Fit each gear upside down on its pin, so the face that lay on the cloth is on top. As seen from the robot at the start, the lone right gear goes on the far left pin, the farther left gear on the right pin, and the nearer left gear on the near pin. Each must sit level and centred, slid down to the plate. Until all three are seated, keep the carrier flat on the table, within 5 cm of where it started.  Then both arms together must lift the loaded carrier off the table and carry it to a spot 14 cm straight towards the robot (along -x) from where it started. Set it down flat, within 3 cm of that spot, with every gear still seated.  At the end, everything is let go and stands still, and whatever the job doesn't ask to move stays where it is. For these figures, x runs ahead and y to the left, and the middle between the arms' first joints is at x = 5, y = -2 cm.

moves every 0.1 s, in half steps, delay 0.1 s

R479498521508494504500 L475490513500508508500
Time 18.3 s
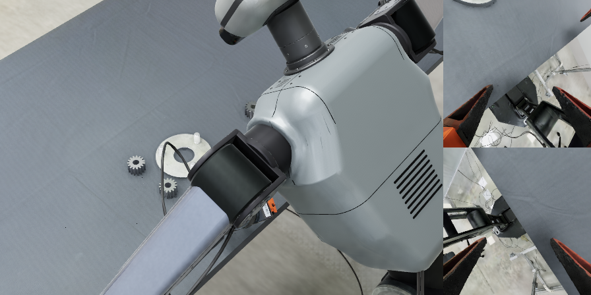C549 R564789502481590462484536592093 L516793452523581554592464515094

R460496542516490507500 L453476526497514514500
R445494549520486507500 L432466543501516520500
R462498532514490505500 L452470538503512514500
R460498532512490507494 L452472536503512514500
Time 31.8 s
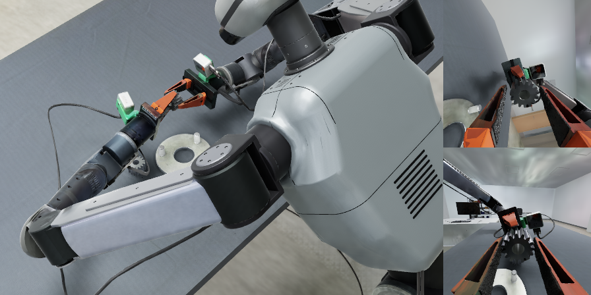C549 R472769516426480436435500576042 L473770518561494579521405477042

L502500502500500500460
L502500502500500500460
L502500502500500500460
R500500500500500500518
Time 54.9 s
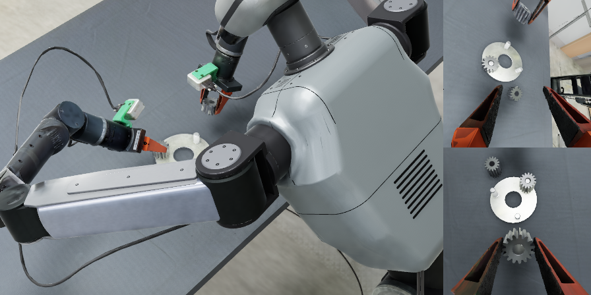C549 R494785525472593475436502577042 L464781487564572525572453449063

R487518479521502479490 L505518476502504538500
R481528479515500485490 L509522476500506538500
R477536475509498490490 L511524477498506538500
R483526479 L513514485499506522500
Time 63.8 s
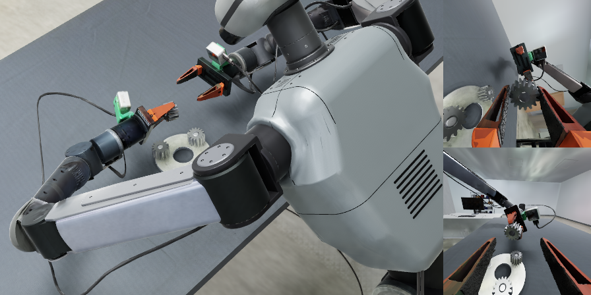C549 R481769524427484434433499574063 L473772513572504569529408475042

R498500500494504504500 L507492520501488486490
R498500500496504504500 L509490516503490488490
L511488517503492490490
R498502500498502502500 L509490514503494490490
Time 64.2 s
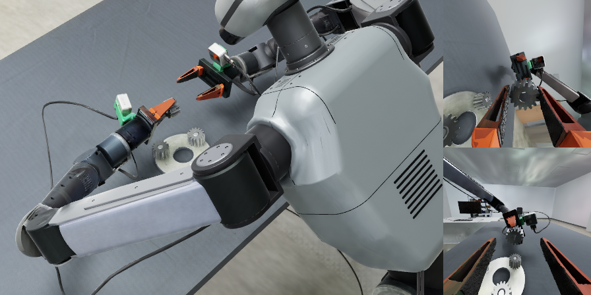C549 R481769524426481436435500576063 L473772516565499576525406477042

L509488514503494490490
L509490516503492490490
L509488511502496494490
L510488505
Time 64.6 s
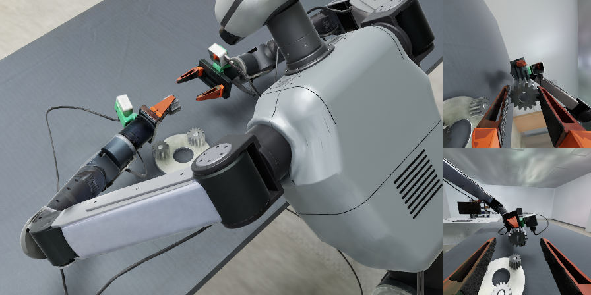C549 R481769524425480436435500576063 L473772518560496580522405478042

L506488504
L504488504
L506488504
L504490504
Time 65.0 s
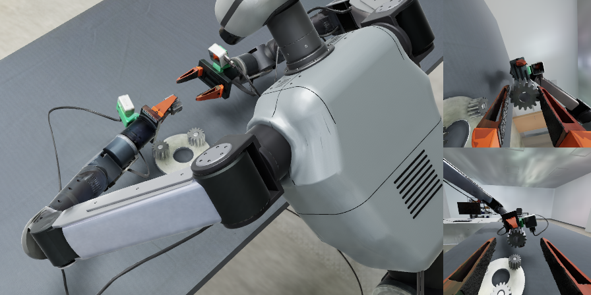C549 R481769524425480437435500576063 L473772518561496579522405478042

L502490502
L502492500
hold
hold
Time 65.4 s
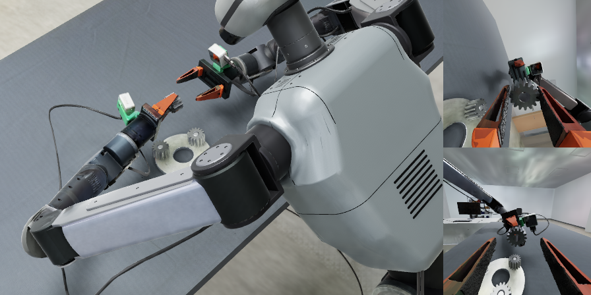C549 R481769524425480437435500576063 L474771518561495579522405477042

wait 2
R485506483
R470514468500502500500
R462508462
R464500466
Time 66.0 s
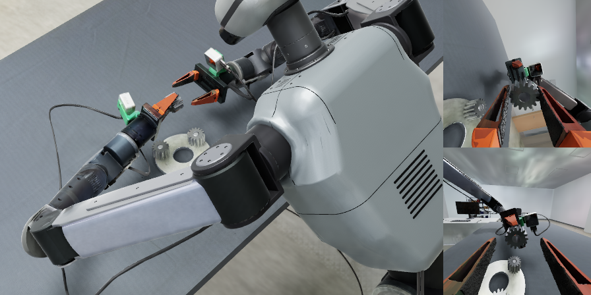C549 R476770519425479437436500577063 L474771518561495579521405477042

R475498481
R483498487
R490498495
R494498498
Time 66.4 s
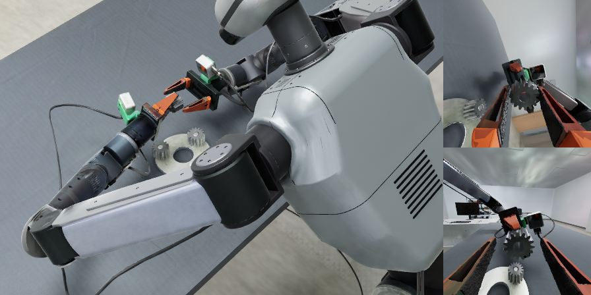C549 R473770516425479437436501577063 L474771518561495579521405477042

R496500502502500500460
R498500502502500500460
R498498502502500500460
R498498500500500500460
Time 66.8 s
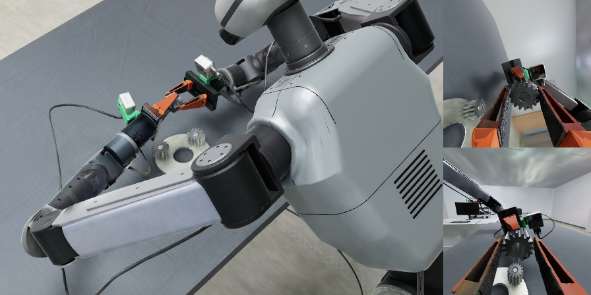C549 R473770516425479437436500577042 L474771518561495579522405477042

R498500500500500500460
R500500500502500500460
L500502500500500498518
L500502500500500500518
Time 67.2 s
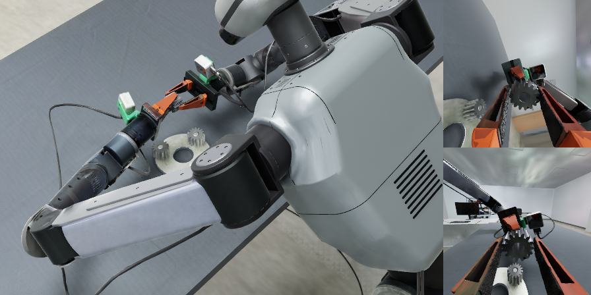C549 R472770516425479437436500577042 L474770518561494579521405477043

L500502500500500500515
R502494500 L498506502
R502494500 L498506502
R502496500 L500504502
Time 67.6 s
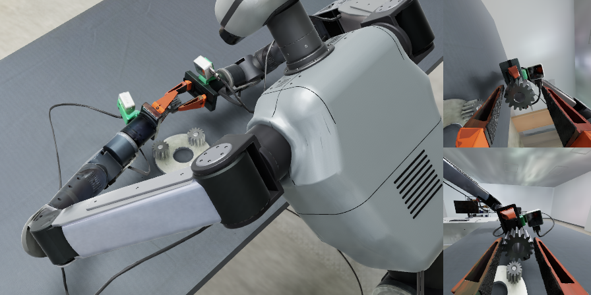C549 R472771516424481437436500577042 L474770518561494579521405476059

L500504500
R508500492506490492490 L477504481498502502505
R517502483515480483490 L456504462498502504505
R513496487513486489490 L456504470
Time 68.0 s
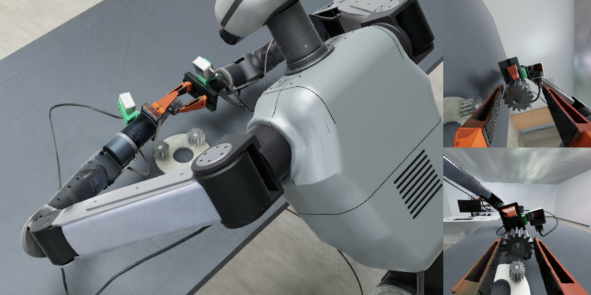C549 R474772514429488431430501572042 L473770516564494577520405476063

R514498491514488491490 L450506465497504514500
R521506481519480481490 L452504455495514520500
R521500479525480481490 L442502455495516528500
R519498481527482483490 L438502455494518534500
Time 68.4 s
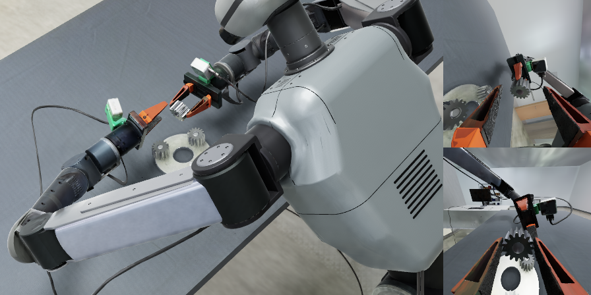C549 R477773511438506422422501563042 L466771508571504571529407477063

R521502479527484481490 L444502457496518536500
R519504481529488481490 L444502459498516536500
R519502481531494484490 L448504457498512536500
R517504481533498484490 L448506457498510538500
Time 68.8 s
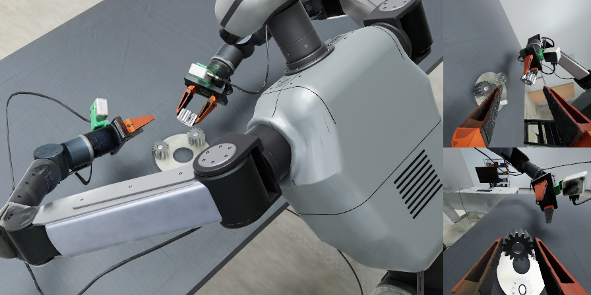C549 R482775506449532420416502555042 L457773499576524560548416474063

R515502483531502486490 L452506457498506538500
R515502483531502486490 L456506460498504538500
R513502481529506483490 L460508462498500538500
R509500480529508485490 L460510466498496540500
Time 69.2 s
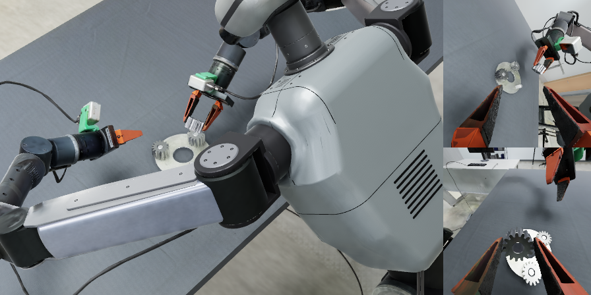C549 R486778505454558433419503559042 L450776492569546556567431473063

R509500478527510487490 L464512468498494540500
R505500472525510485490 L467512470498492538500
R503500472523510483490 L473512475498490538500
R501500472523508483490 L475514475496490538500
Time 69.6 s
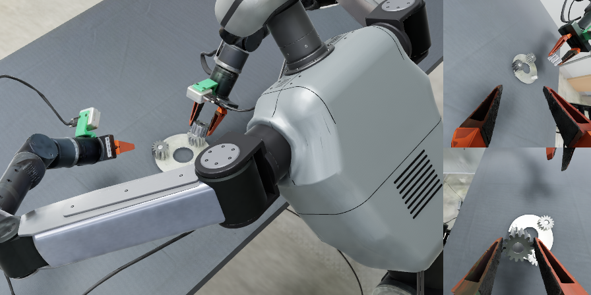C549 R489781504458577452427502568042 L444780487551565557585452479063

R501504472521508483490 L481516479496492536500
R501506472521510481490 L485518483496492536500
R499506474521508479490 L491520487494492538500
R495506474521506479490 L497526486492494538500
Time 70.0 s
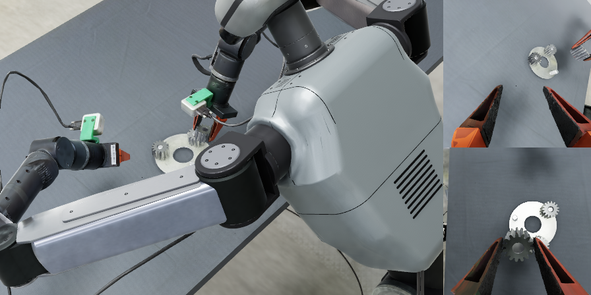C549 R490784503467589469433501574042 L441784484530577557595473486063

R491512476519506479490 L503526490492498534500
R491518476517504479490 L508528492490500530500
R487520475511502487490 L512520499493500520500
R487520475502500494490 L516512503497502510500
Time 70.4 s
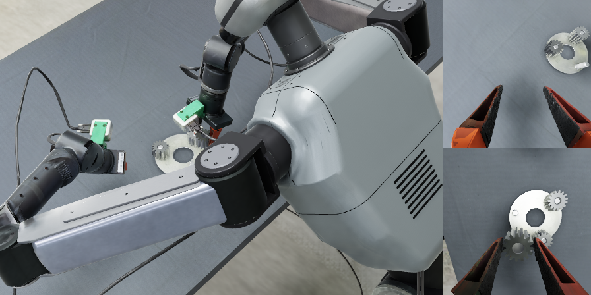C549 R490787502481597485437499578042 L438788482508585553600496491063

R491518480500500498490 L510508501
R491516487500500498490 L506508498498502502500
R491512487 L504506498498500504500
R493510488 L504504498
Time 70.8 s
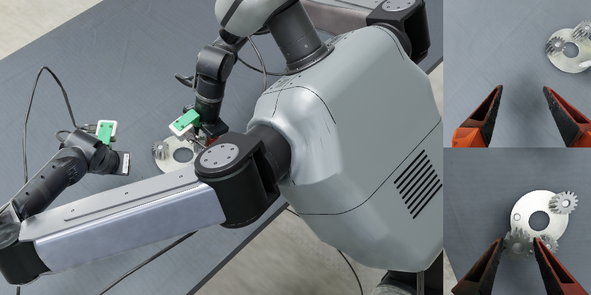C549 R489790499485598487437500578042 L439789483504585552600501491063

R493510488 L508502498
R491512487 L504502498
R491510487 L504502498
R493506488
